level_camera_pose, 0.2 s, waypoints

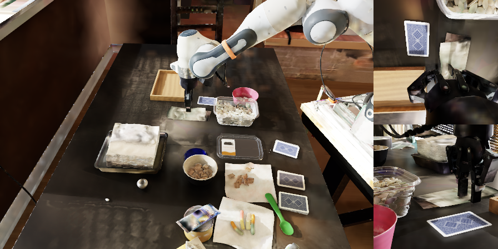R 12 762 1040, 2 100 0, -8 0 -100, 38. Camera 770, 0 64 77, 100 0 0
R503691510502600500492500400038

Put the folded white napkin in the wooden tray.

R502692510500600501492501400000
